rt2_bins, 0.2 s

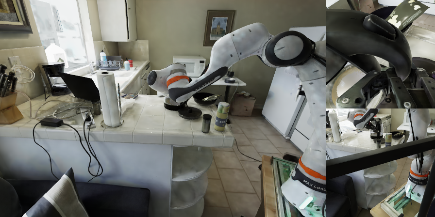R 619 -195 695, -21 -83 -52, -89 38 -25, 25. Camera 294 680 1045, 45 -79 -42, -87 -50 1

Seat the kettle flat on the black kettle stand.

0 128 128 128 128 128 128 255
